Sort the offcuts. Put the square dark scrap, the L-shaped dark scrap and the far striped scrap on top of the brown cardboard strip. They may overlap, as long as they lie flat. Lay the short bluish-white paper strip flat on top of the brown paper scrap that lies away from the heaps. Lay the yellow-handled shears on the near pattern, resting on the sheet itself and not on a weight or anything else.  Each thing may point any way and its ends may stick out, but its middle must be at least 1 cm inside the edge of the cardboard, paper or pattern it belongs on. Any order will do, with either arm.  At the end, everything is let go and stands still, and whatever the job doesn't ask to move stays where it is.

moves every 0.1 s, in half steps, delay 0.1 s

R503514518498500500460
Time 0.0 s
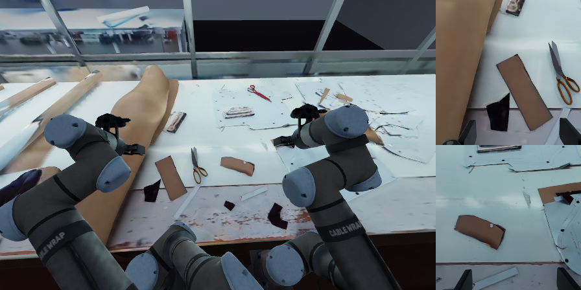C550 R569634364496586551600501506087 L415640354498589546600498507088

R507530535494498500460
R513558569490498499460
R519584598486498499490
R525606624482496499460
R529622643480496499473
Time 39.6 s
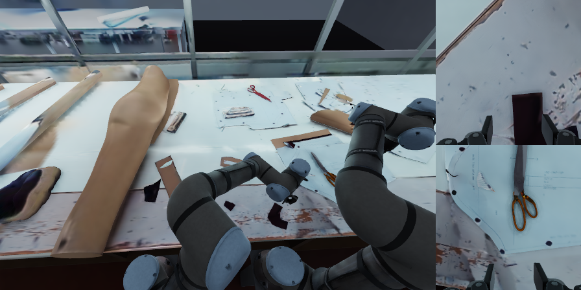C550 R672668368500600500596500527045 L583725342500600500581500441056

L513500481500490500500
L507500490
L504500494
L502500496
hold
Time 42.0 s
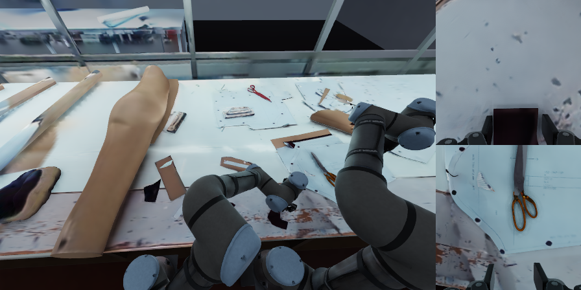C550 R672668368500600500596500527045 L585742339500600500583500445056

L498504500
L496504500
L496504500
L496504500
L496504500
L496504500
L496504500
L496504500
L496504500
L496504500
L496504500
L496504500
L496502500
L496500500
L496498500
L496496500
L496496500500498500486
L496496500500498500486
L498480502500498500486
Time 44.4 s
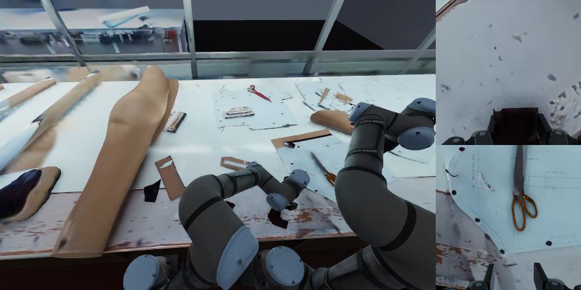C550 R672668368500600500596500527045 L584734339500600500584500445047

L467360512
L448376518
L442410520
L440436520
L455464513
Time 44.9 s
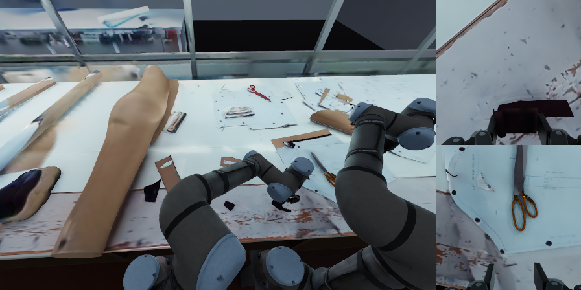C550 R672668368500600500596500527045 L580717341500600500583500445047

L469478510
L482488505
L490492503
L494496502
L496496502
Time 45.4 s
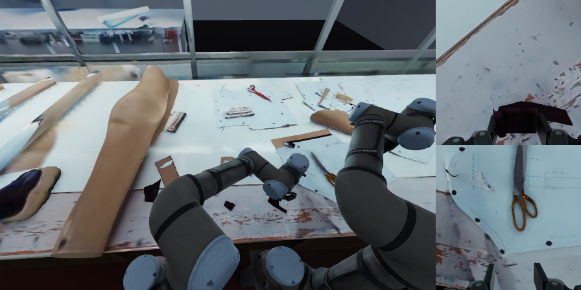C550 R672668368500600500596500527045 L575714342500600500583500445047

hold
hold
hold
hold
hold
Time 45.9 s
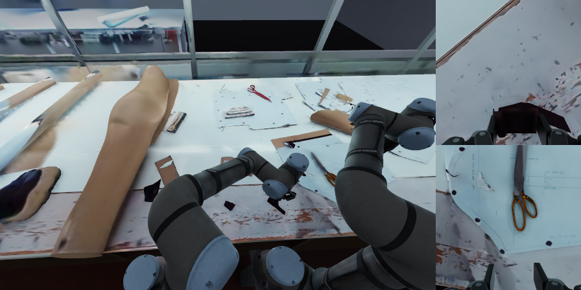C550 R672668368500600500596500527045 L575713342500600500583500445047

hold
hold
hold
hold
L474502504500492500490
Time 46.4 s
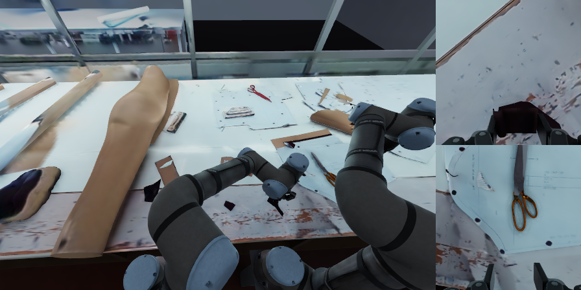C550 R672668368500600500596500527045 L575713343500600500583500445047

L447502510500486500490
L398504518500474500490
L360504526500464500490
L327504531500454500490
L307504536500446500490
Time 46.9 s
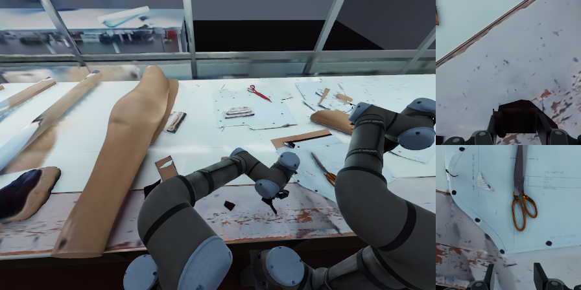C550 R672668368500600500596500527045 L564714344500600500588500453047

L295504537500438500490
L289506536500434500490
L285506536500430500490
L285506536500428500490
L283506538500426500490
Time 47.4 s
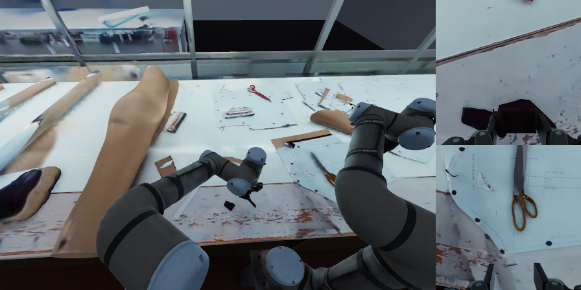C550 R672668368500600500596500527045 L534714350500600500598500483047

L285506538500426500490
L285506538500428500490
L285506536500432500490
L283506536500438500490
L283506536500444500490
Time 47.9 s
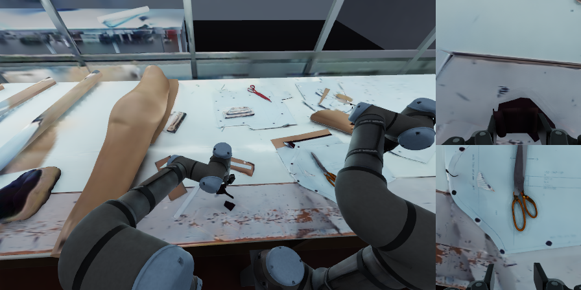C550 R672668368500600500596500527045 L501715356500600500598500520047

L283508536500454500490
L283508536500464500490
L283506536500476500490
L283506536502484500490
L283506536502492500490
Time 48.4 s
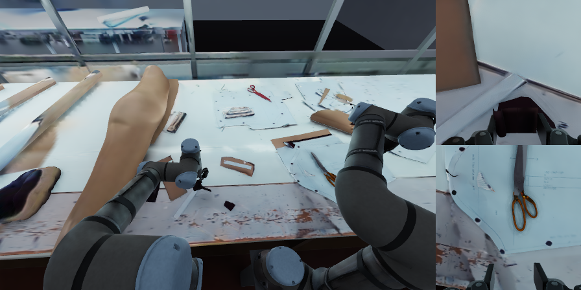C550 R672668368500600500596500527045 L469716362500600499591500542047

L283506538
L290512552
L296518567
L324534601
L350550629
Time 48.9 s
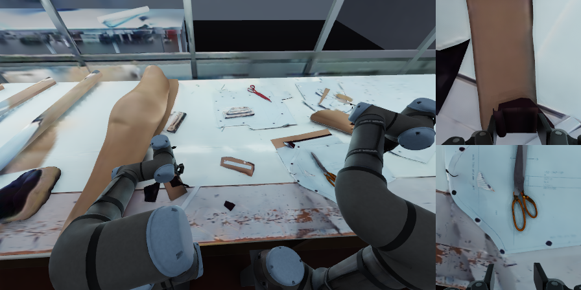C550 R672668368500600500596500527045 L434718371500600500590500544047

L384578630
L411602624
L437608598
L456604575
L470586552
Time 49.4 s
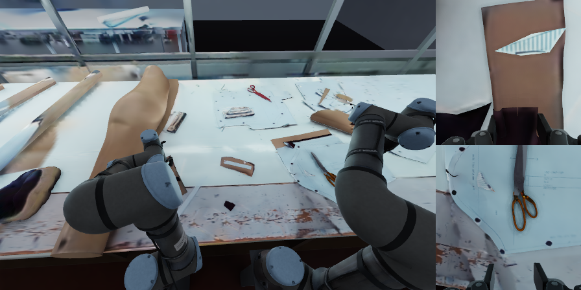C550 R672668368500600500596500527045 L419731389500600500590500544046

L481568535
L488546521
L493528514
L495516508
L498508504
